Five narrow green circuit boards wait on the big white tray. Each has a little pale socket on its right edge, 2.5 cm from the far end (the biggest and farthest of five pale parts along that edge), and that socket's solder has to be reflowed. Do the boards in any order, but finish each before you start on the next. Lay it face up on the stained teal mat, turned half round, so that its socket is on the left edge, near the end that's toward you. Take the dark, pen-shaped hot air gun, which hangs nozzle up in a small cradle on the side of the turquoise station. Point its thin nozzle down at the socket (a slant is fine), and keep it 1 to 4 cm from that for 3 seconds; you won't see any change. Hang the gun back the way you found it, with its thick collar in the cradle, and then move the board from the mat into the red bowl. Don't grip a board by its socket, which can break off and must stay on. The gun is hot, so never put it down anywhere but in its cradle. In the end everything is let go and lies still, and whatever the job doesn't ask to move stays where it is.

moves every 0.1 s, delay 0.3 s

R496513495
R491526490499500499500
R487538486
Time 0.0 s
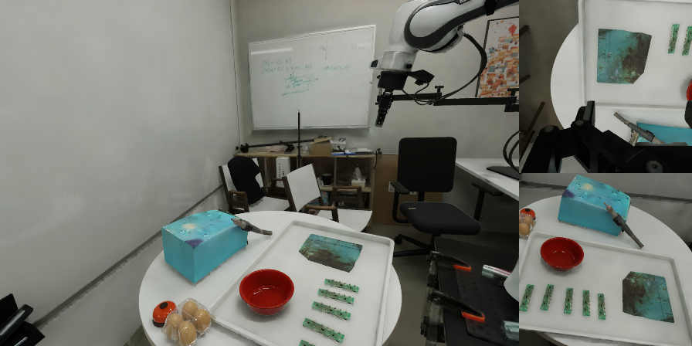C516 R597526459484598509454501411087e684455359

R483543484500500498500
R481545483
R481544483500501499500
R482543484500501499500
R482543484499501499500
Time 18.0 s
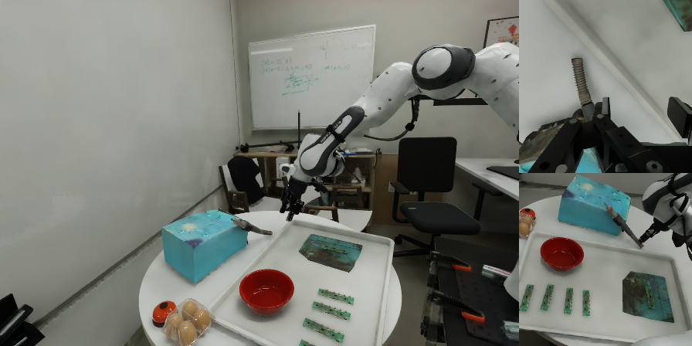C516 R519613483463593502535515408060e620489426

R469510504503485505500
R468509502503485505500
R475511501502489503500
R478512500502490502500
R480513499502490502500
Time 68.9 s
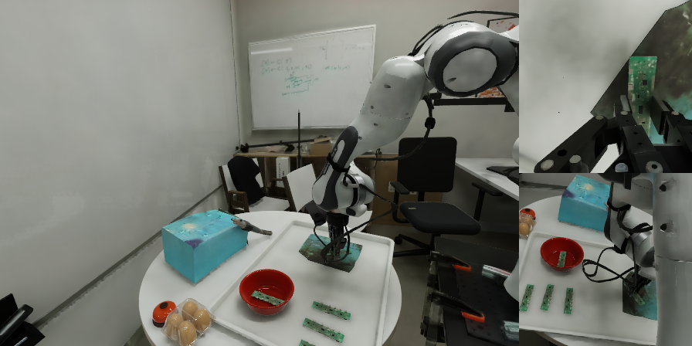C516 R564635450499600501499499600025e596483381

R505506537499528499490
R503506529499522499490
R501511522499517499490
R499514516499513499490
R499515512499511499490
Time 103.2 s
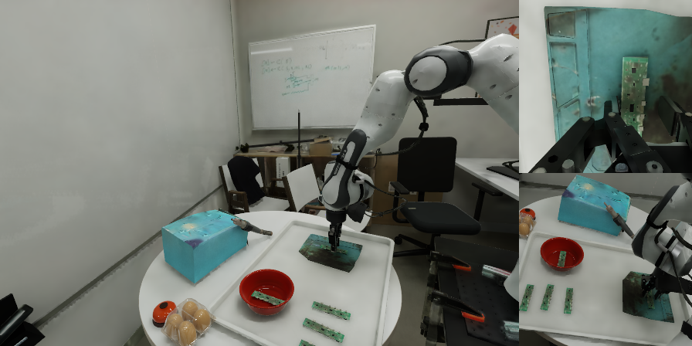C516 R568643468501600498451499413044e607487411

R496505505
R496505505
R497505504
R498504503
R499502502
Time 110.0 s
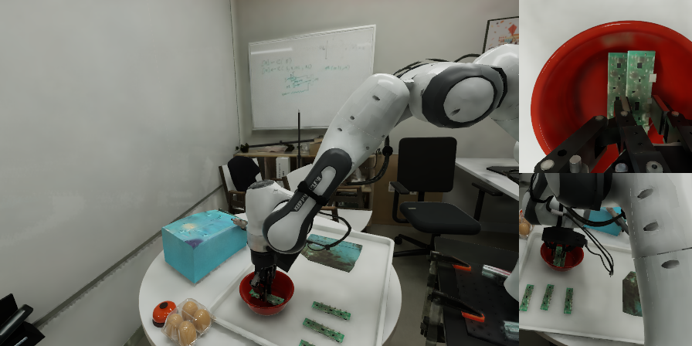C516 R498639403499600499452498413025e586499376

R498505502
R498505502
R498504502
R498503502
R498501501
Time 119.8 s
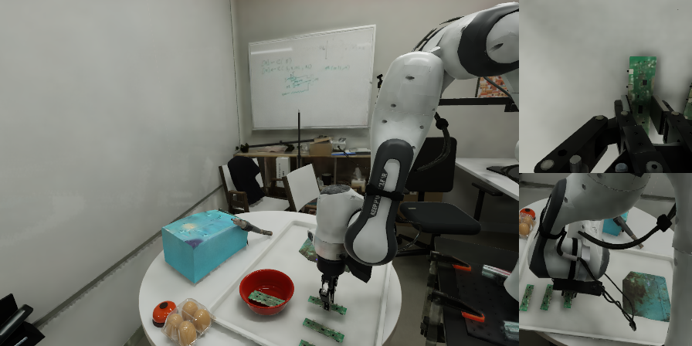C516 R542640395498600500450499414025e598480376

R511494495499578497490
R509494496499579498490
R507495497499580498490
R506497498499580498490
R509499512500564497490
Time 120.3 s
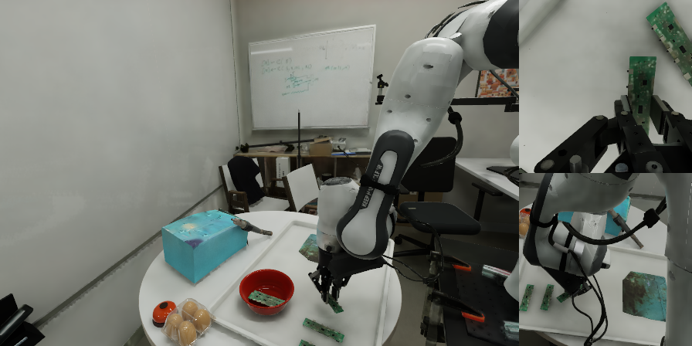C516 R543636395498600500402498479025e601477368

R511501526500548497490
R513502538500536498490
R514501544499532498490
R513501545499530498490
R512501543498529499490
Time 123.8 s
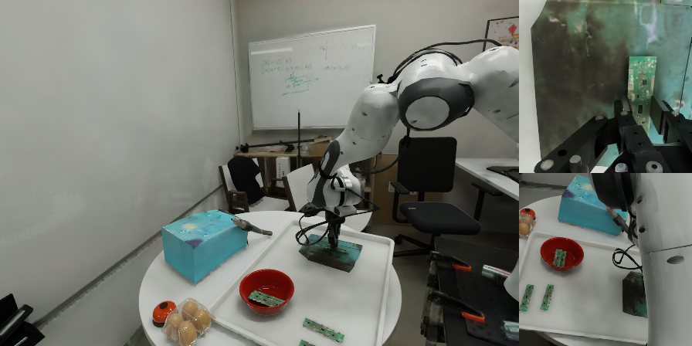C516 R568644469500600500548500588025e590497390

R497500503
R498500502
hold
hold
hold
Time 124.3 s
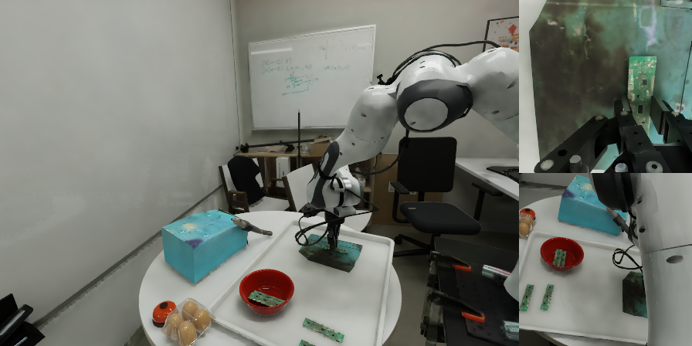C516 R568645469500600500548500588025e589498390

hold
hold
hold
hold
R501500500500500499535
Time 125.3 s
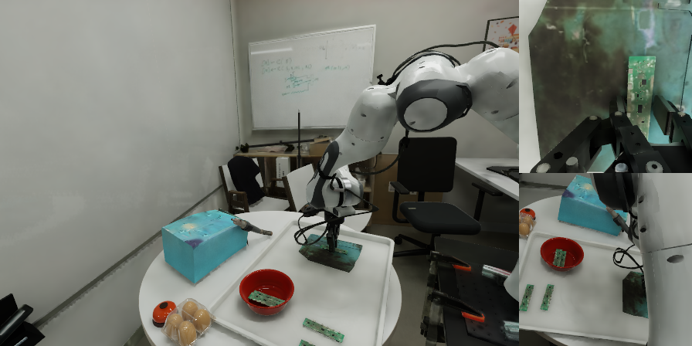C516 R567645469499600500549500587039e589498390

R501485500
R501475500
R501466499
R501460495
R503467491497476500500
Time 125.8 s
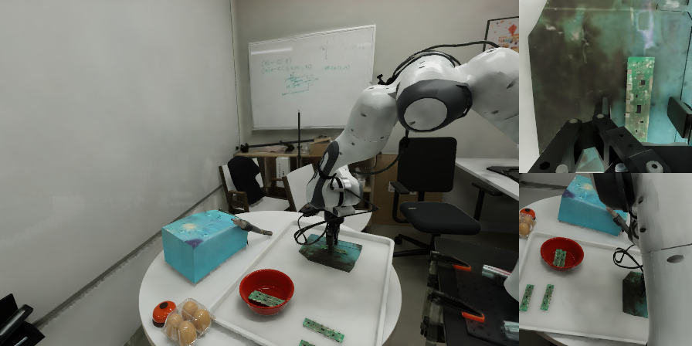C516 R567644470500600501549499587060e590497390

R505476488496453500500
R507485487496435500500
R507490488496426500500
R507491490496422501500
R505491491497420501500
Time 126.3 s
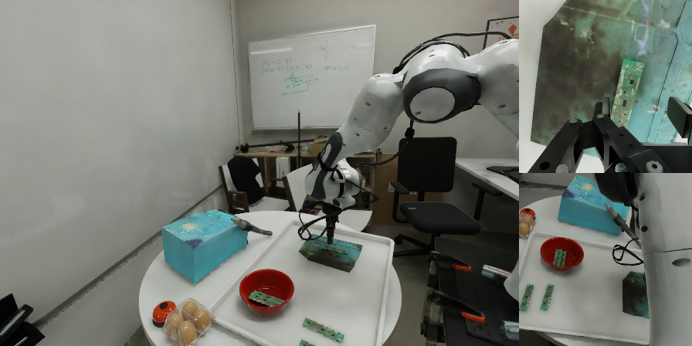C516 R566636472501600503515497599060e592492390

R504490492497419501500
R504490491497419501500
R504490491497419501500
R505490491497419501500
R506490491498419501500
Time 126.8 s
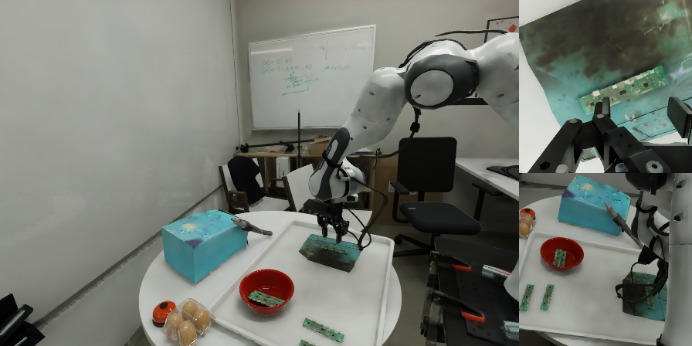C516 R566636472501600502431500573060e597488396

R506491491498419501500
R507491491498418501500
R507491491498418500500
R507492492499418500500
R507492492499419500500
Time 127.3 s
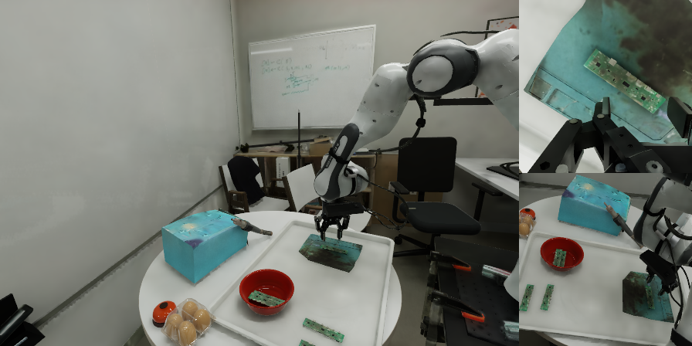C516 R565636472501600501402501478060e604485404

R493489496501436503500
R479486500502454505500
R478486501502471505500
R471486504503477506500
R466486507503478507500
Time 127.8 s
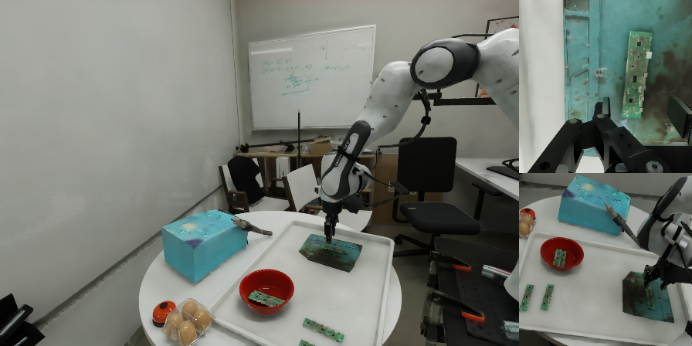C516 R563635472499600501460500408060e611483411

R469488508503481507500
R467489510503480507500
R464491512503479507500
R467495511503481506500
R464497513504481507500
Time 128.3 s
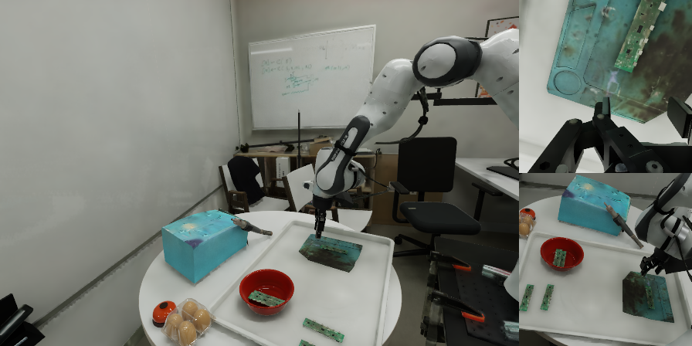C516 R550629474488599504486502401060e613483414

R461498513504480507500
R464499512504481506500
R462499513504480507500
R460498514504479507500
R463499512503481507500
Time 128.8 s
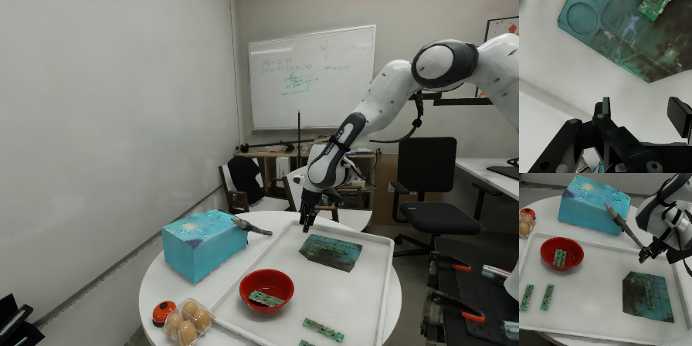C516 R537624478478597504507506400060e615485418

R461499513503481507494
R459499513504480507494
R462500511503481506500
R460499510503480506500
R458499511503478507500
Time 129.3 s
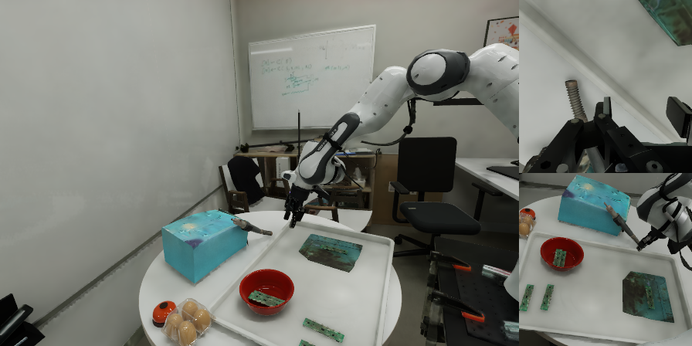C516 R522621482467594504527513405056e615491423

R462500510503480506500
R460501511503480506500
R457502511503479507500
R459503509503480506500
R463518507502484505500
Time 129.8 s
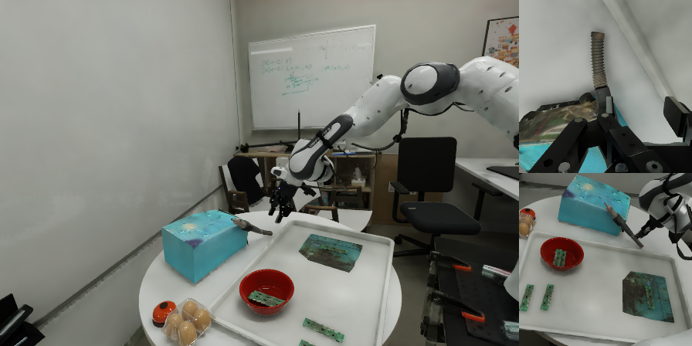C516 R507617487457590500546522414053e615500429

R469531505502487504500
R472538502502489503500
R478534500501491501500
R482531498501493500500
R485526497501494500500
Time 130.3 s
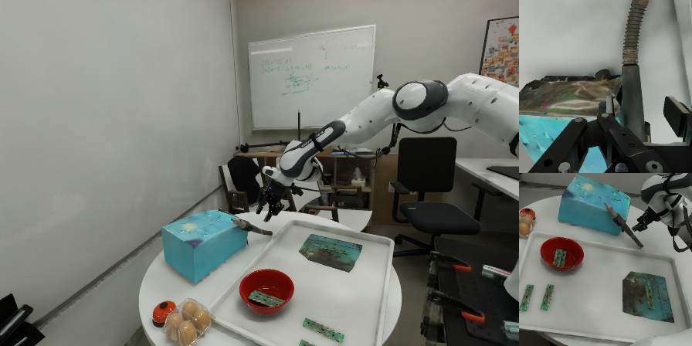C516 R495620490450587495557528423053e613512432

R487523496501495499500
R489520495501495499500
R491518495501495499500
R492517494501495498500
R494514494501495498500
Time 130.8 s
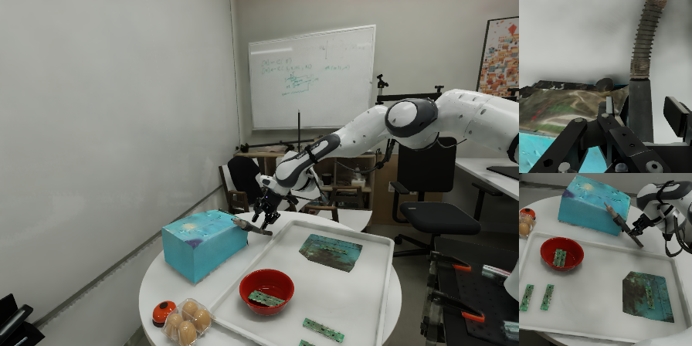C516 R491627491449586494558529424053e610522433

R494514494502495498500
R494514494502495498500
R494515494502495498500
R495513494502495498500
R496511494502495498500
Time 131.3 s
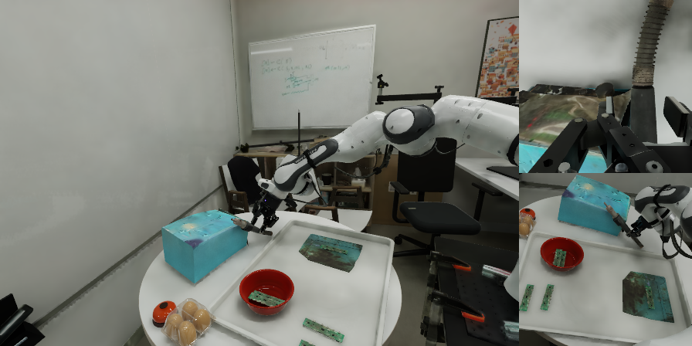C516 R490631491449586494558529424053e608527432

R497509494502495498500
R497507494501495498500
R498507493501495498500
R498507493501495498500
R498506494502496498500
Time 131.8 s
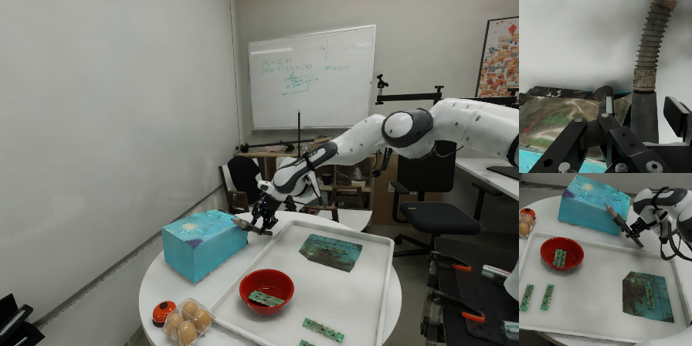C516 R489633491449586494558529424053e608529432

R498505496501497498500
R500503499
hold
R502500502
R502499502
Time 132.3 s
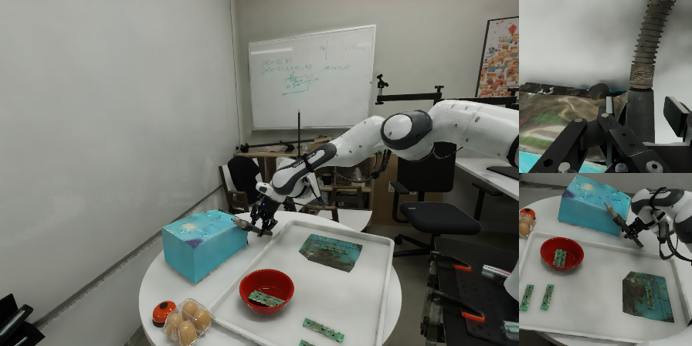C516 R488634489450586492561529426053e607530431

hold
hold
hold
hold
R500500499500500500460
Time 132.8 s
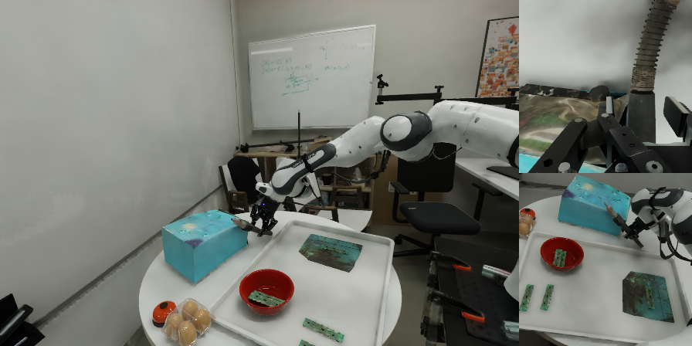C516 R489634490451587493562529427053e606531431

R500500499500500500460
R500500499500500500460
R501500499500500500460
R501500499500500500470
R501500499500500500476
R499493497496501503476
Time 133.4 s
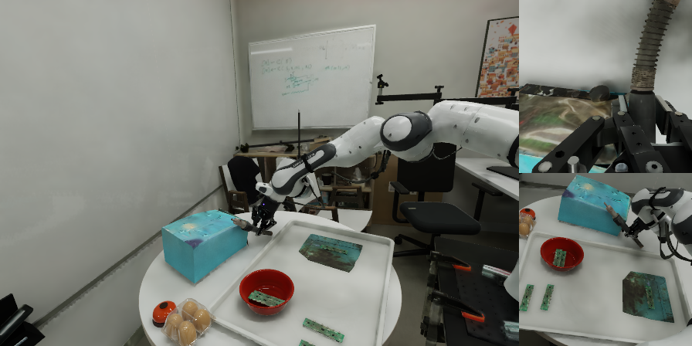C516 R489634490451587492562529427027e607531431

R498487495492501506476
R498475495494500505490
R499464496498500502490
R507457494500502496490
R514451489501504491490
R530457485499508485490
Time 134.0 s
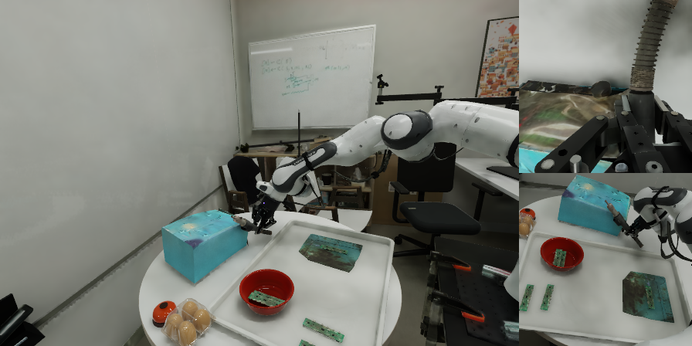C516 R488632490449586491561528426024e607529431

R544467482497510480490
R554475481496512477490
R559480481495514476490
R560481481495515477490
R559481480495515477490
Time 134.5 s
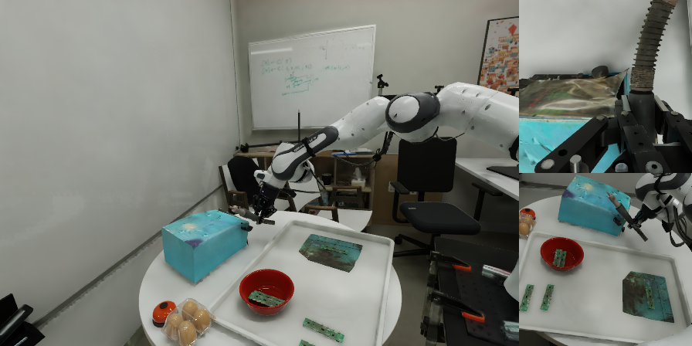C516 R494619487461592492559518421024e608514429

R558481479495514477490
R556480479495514477490
R555481479496514478490
R554481480496515478490
R554483480496515478490
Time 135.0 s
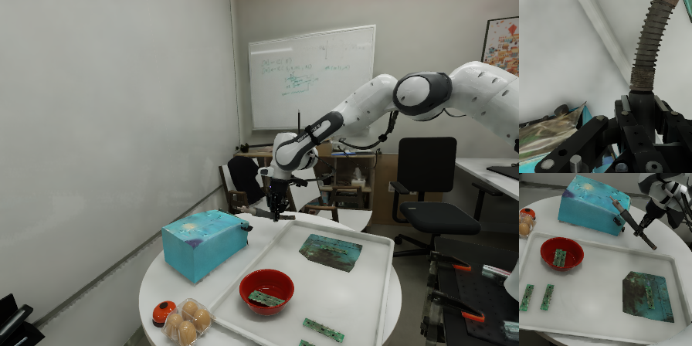C516 R513615481488599489548496412024e608501424

R553483480496514478490
R553484480496514478490
R552485480496514478490
R551486480496514478490
R550486480496514478490
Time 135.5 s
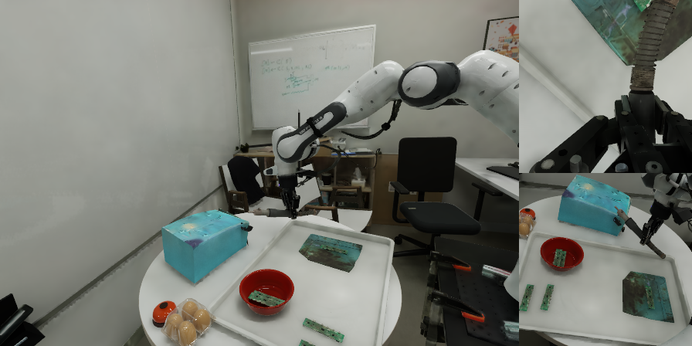C516 R529611475511598483531480407024e608495420

R549486481496514478490
R548487482496514478490
R547487483496514478490
R545488483496513479490
R544490484496513479490
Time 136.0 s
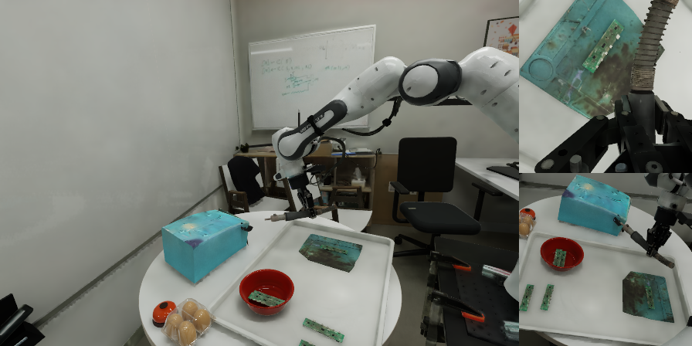C516 R548608468534590472507468406024e608494418

R543492484496513478490
R543495484496514478490
R542498484496514478490
R541499484496514478490
R541499483495514478490
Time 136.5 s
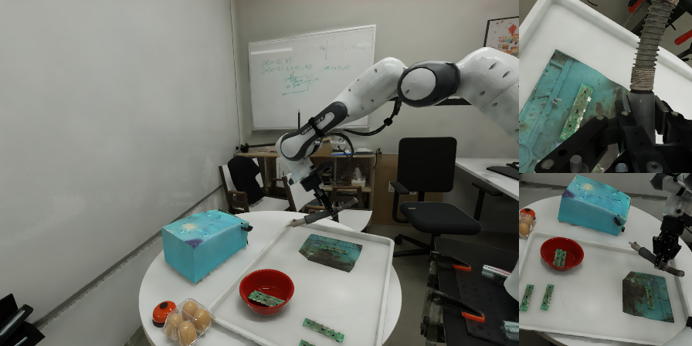C516 R567604462552575459482463409024e608495419

R540499483495514478490
R538499482495514479490
R525500486496511486490
R521500487496511487490
R519499487496511488490
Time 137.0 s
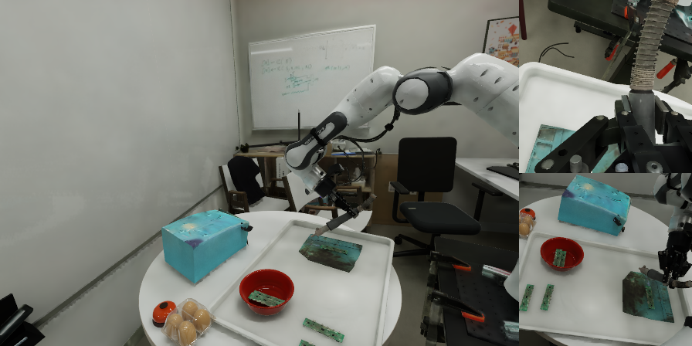C516 R585603456564556447458467415024e607498421

R519498487496511489490
R514499489497510491490
R512499490497509493490
R510499490497508493490
R508498490497507494490
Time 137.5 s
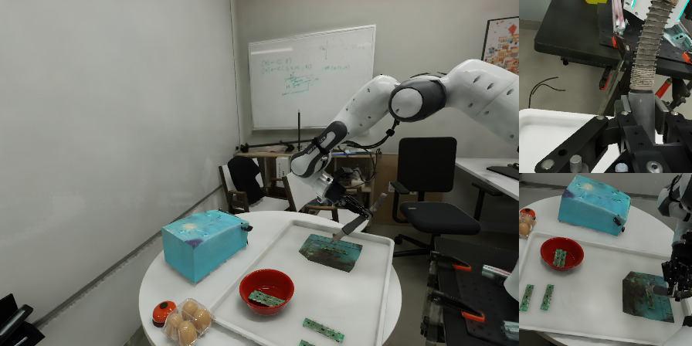C516 R595603453567542438445472421024e607502423

R507499490498507495490
R506499490498507495490
R507499490498507495490
R507499490498507495490
R505499490498506497490
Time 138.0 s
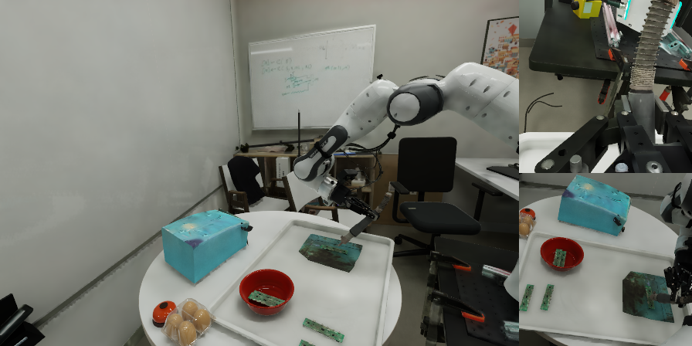C516 R600603451566535434439476425024e607504425

R503499491498505498490
R500498492498504499490
R499498492498504499490
R498498493499504499490
R498499493499504500490
